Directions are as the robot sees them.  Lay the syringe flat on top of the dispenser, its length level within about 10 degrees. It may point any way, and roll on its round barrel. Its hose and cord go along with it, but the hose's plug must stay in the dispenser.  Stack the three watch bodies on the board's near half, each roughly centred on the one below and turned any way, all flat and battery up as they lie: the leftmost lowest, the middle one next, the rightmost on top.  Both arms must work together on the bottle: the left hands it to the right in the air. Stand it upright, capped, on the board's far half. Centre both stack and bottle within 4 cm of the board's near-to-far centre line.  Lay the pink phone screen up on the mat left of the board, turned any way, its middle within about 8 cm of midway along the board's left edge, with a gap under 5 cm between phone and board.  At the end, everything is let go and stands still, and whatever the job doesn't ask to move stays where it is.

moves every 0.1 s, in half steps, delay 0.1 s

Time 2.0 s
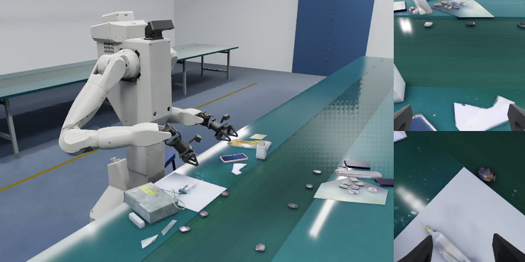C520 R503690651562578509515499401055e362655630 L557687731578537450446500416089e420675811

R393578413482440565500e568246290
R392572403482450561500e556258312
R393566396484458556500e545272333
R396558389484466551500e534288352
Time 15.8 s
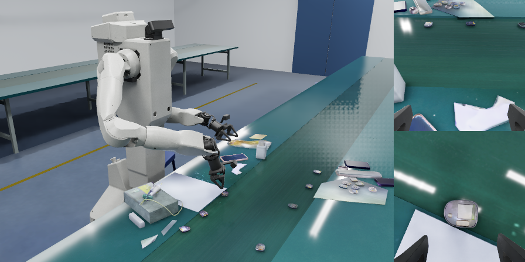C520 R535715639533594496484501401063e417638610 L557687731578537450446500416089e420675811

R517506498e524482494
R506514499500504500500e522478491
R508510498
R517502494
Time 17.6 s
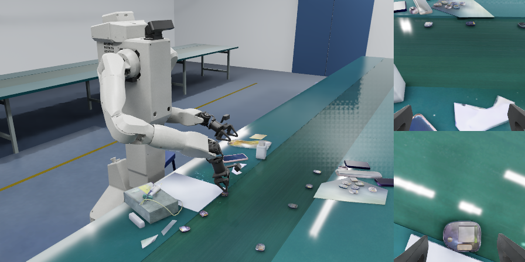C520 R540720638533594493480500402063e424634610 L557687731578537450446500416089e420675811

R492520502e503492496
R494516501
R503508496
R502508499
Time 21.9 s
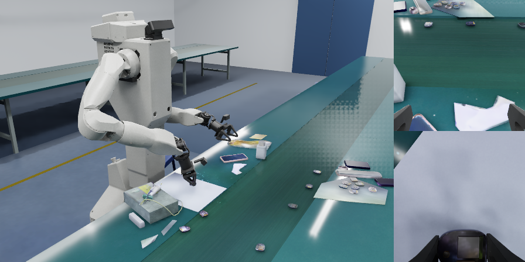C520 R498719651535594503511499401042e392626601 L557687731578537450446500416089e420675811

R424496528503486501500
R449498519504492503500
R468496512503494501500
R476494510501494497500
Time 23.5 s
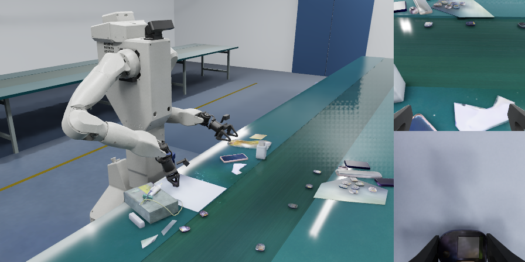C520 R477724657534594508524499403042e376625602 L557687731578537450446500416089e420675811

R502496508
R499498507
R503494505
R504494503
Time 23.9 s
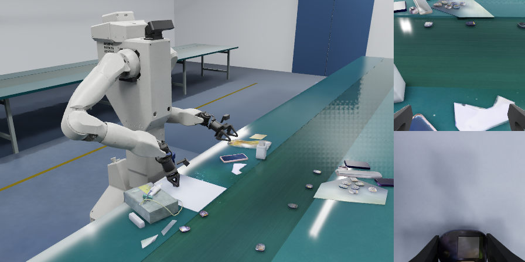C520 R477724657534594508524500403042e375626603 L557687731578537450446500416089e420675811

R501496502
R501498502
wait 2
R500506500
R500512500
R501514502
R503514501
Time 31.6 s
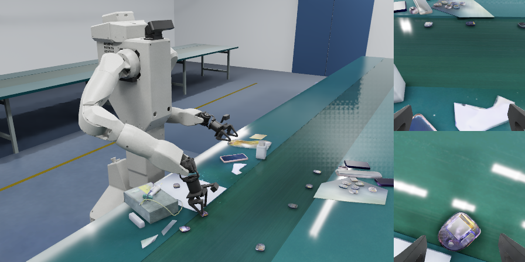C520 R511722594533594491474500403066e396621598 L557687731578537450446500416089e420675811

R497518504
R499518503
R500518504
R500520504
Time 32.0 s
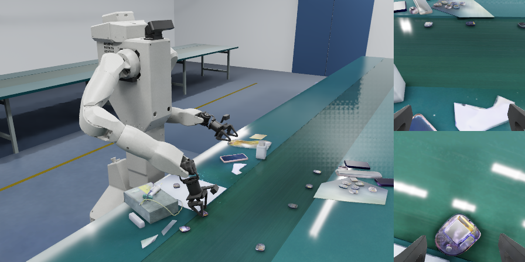C520 R511724593533594491473500404066e397622599 L557687731578537450446500416089e420675811

R499520503
R499516503
R500510504500502500464
R500506504500502500464
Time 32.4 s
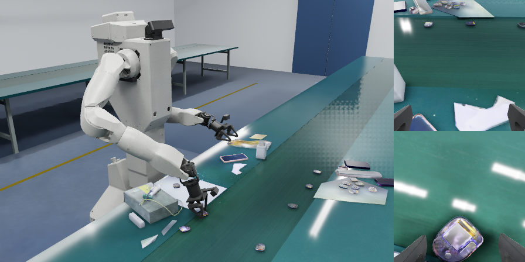C520 R511727593533594491473500404060e397623599 L557687731578537450446500416089e420675811

R499504503500500500477
R499504503500500500487
R499502503500500500487
R499502503502500499487
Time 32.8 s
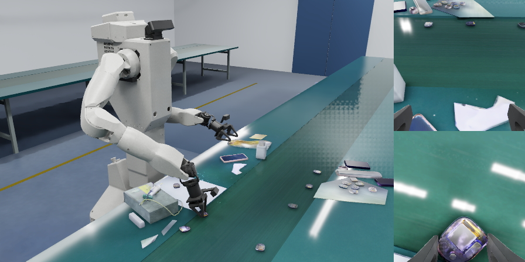C520 R511727593533594490473500404044e397623599 L557687731578537450446500416089e420675811

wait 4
R492482515500496500504
R486460530500494500500
R474458549501488502500
R465466550499488503500
R468476539498490501500
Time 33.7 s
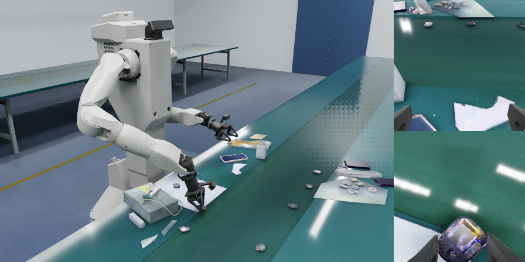C520 R508722602535594494478502402044e393621598 L557687731578537450446500416089e420675811

R465484545498488501500
R464486552498486501500
R459488561498484501500
R469492541499488503500
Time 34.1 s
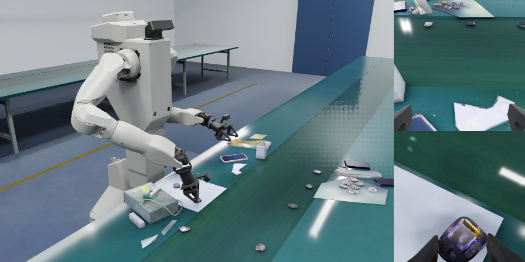C520 R502719612535594496487501401044e388619598 L557687731578537450446500416089e420675811

R470492538498490501500e473504505
R469488545496488502500e471504506
R457490560498486501500
R463500550500488504500
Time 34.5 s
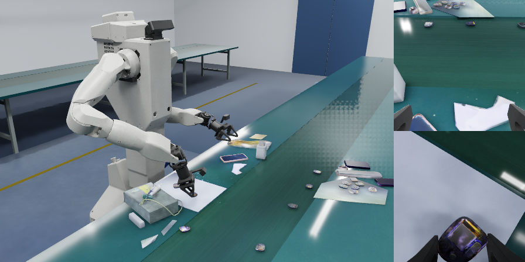C520 R497717622536593498495500400044e383619598 L557687731578537450446500416089e420675811

R468496543499488503500
R469490545498486501500
R464484557498486501500
R474488541498490501500
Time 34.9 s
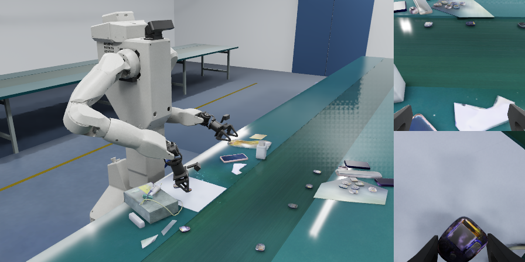C520 R491716633535594502504501400044e380619598 L557687731578537450446500416089e420675811

R468494543499488503500
R465492550498486501500
R461488556498486501500e475508508
R471492544498490501500e480510508
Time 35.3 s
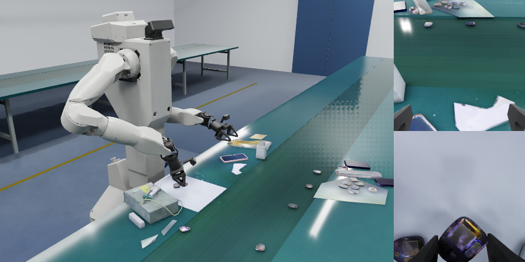C520 R486714643535593505513501401044e377618599 L557687731578537450446500416089e420675811

R470504538499492503500
R475504531498490501500
R480500526496490502500
R483498524498492501500
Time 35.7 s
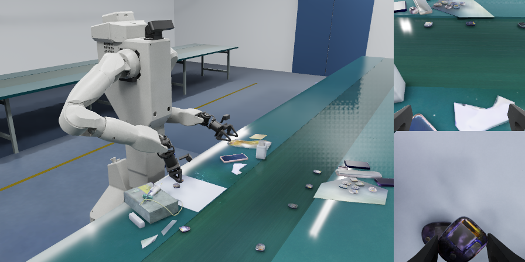C520 R481715652535594508520501402044e375620600 L557687731578537450446500416089e420675811

R487500518
R491506509
R494510505498498501500
R496512505
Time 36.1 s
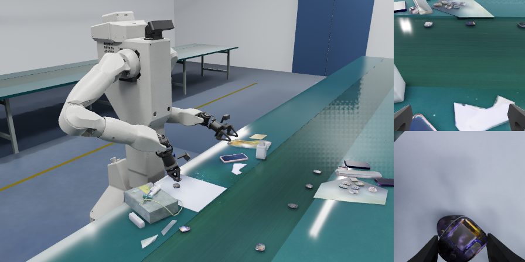C520 R478715655534594509522501403044e374621600 L557687731578537450446500416089e420675811

R496512506497498499500e495514507
R496510506e496516509
R491514509498496501500
R493510504
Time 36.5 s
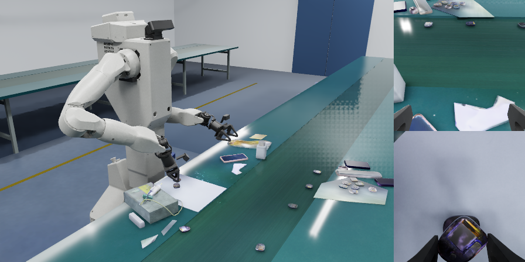C520 R477718657534594509524501403044e374622602 L557687731578537450446500416089e420675811

R503502496
R502500495
R502500495
R502498495
R504498495
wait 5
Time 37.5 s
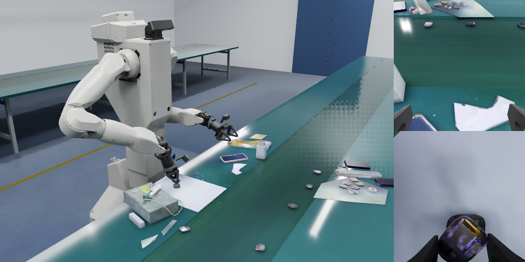C520 R476719658534594509525500403044e374623602 L557687731578537450446500416089e420675811

R499506498
R499512498
R501516497
R501514502
R500516504
R498516505
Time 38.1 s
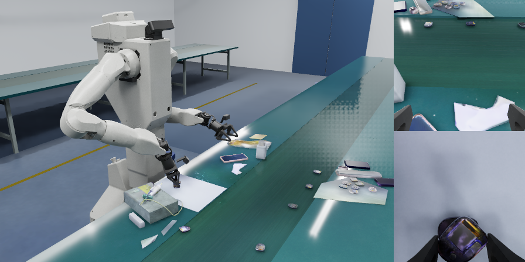C520 R477721656534594507525499403044e374624602 L557687731578537450446500416089e420675811

R497518504
R498512505
R500506504503500501526
R500500500500500500526
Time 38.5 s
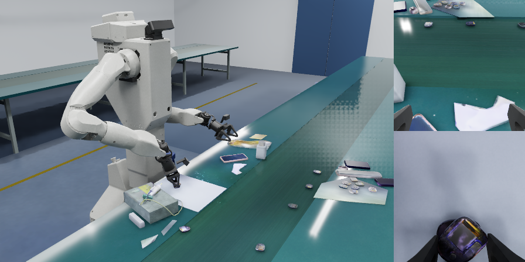C520 R477723656534594508525499403047e375625602 L557687731578537450446500416089e420675811

R500500500500500500518
hold
hold
hold
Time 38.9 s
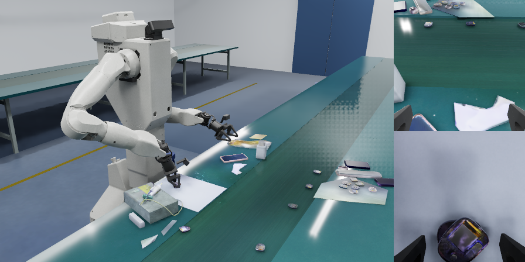C520 R477723657533594508525500403068e375624602 L557687731578537450446500416089e420675811

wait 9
R502478486500502500500
R505456470500506500500
R508452446500510500496
R517456424499512498500
R512470431497512499500
R507480431498512501500
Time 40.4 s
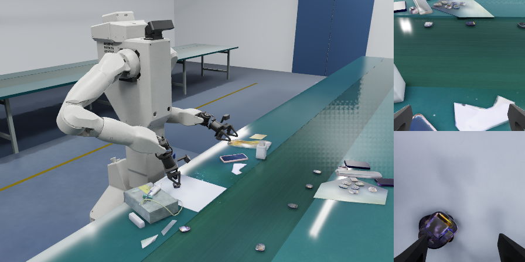C520 R479715648534594507519500402064e372619600 L557687731578537450446500416089e420675811

R509482430500514500500
R512482422500514500500
R511484438497510499500
R510484441498510501500
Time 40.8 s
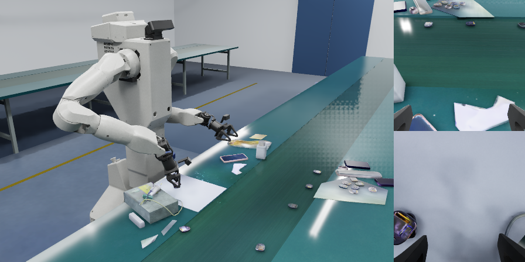C520 R481712635535594504511500401064e370615599 L557687731578537450446500416089e420675811

R510484436501512502500
R512480427500514500500
R510482436497512499500
R508486437497510499500
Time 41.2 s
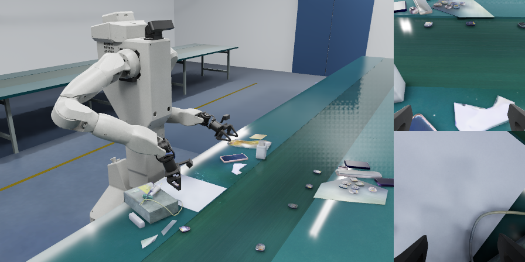C520 R483709624535594502504500400064e369613599 L557687731578537450446500416089e420675811

R509488435500512500500
R511486425501514502500
R507488440498510501500
R512488440499510498500
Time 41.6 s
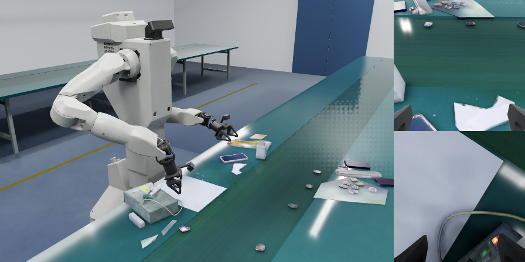C520 R484707612534594499496500400064e368611598 L557687731578537450446500416089e420675811

R513494437502512499500e510486493
R513494424500514500500e513486491
R516488435497510499500
R523486439498510496500
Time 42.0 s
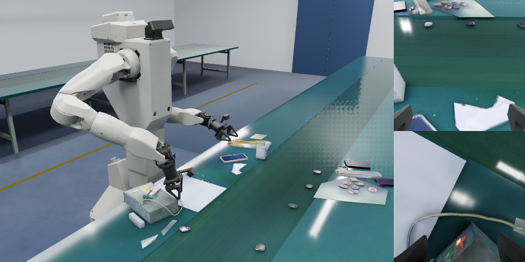C520 R485708600533594496488500401064e369609597 L557687731578537450446500416089e420675811

R518496439501512497500
R515504429502514499500
R511502447500510500500
R514504448500510500500
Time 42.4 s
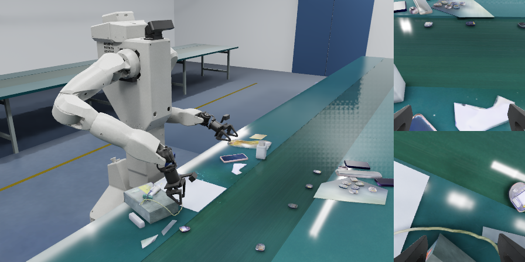C520 R487707588533594493481500402064e372609597 L557687731578537450446500416089e420675811

R519506441501512497500
R522512428501514497500
R512508449500508500500
R513512460500508500500
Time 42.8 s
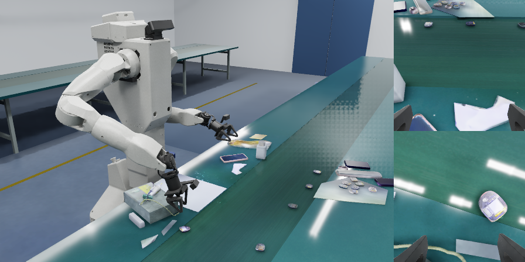C520 R489709576532594491473500404064e375610596 L557687731578537450446500416089e420675811

R515516468501506497500e527502495
R517522467501506497500e529502496
R514512466499506498500
R515500477
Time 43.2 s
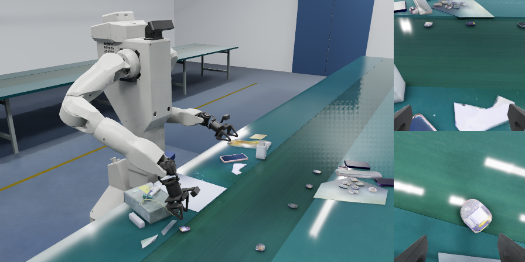C520 R490713570532594490469500405064e379611596 L557687731578537450446500416089e420675811

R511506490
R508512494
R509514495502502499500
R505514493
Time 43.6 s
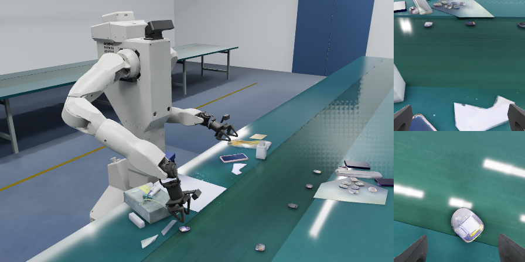C520 R492715567533594489468500405064e381612596 L557687731578537450446500416089e420675811

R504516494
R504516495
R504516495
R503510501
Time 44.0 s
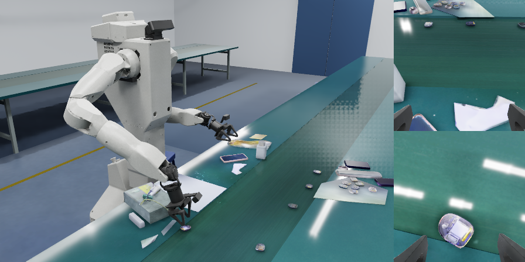C520 R492717565533594489467501406064e383613596 L557687731578537450446500416089e420675811

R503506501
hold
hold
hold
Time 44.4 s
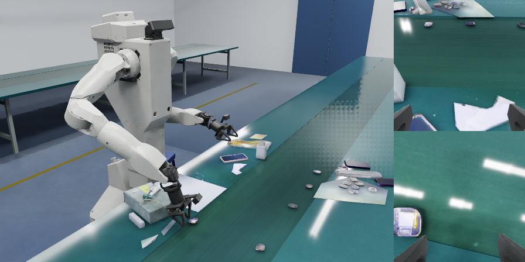C520 R492718565533594489467501406064e383614596 L557687731578537450446500416089e420675811

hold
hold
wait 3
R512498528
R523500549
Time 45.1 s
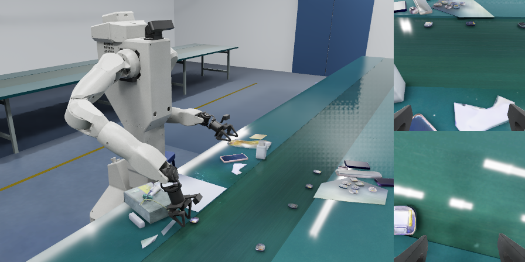C520 R492718565533594488467500406064e384614596 L557687731578537450446500416089e420675811

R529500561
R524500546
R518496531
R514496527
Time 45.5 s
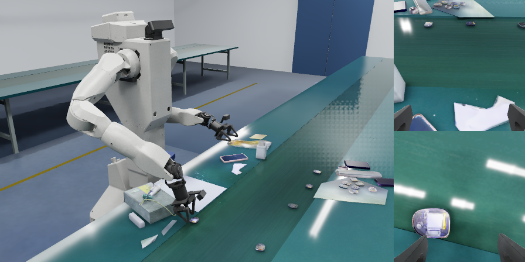C520 R497719575533594490468501405064e385615597 L557687731578537450446500416089e420675811

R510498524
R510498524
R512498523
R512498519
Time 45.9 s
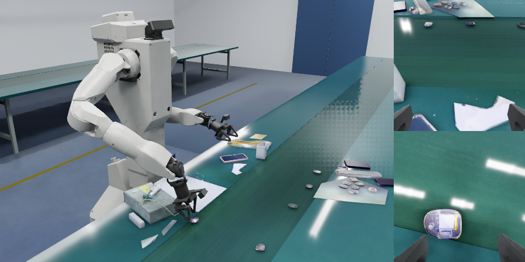C520 R498719578532594489467500406064e386616597 L557687731578537450446500416089e420675811

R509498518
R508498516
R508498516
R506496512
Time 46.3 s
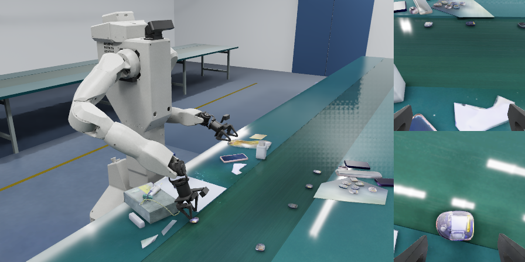C520 R499719581532594489467500406064e387617597 L557687731578537450446500416089e420675811

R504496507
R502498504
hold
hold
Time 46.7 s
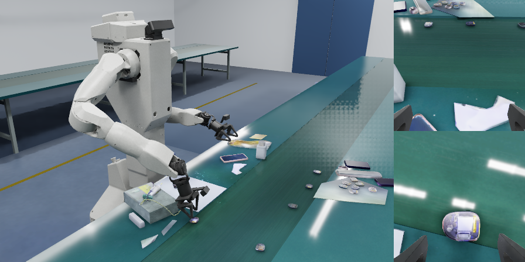C520 R500719582533594489467500406064e387617597 L557687731578537450446500416089e420675811

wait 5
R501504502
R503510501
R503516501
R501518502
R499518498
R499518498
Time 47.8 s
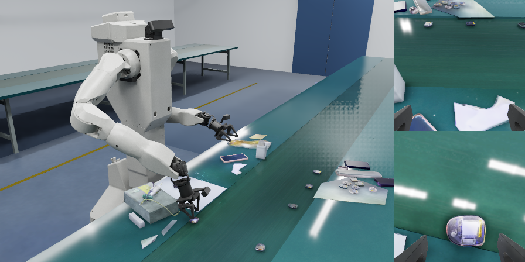C520 R501721583533594489467501406064e388618597 L557687731578537450446500416089e420675811

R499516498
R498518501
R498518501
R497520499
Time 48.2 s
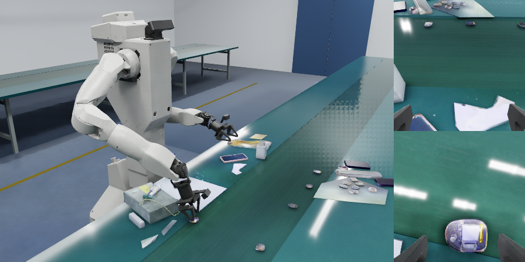C520 R502723583533594489467501406064e389619598 L557687731578537450446500416089e420675811

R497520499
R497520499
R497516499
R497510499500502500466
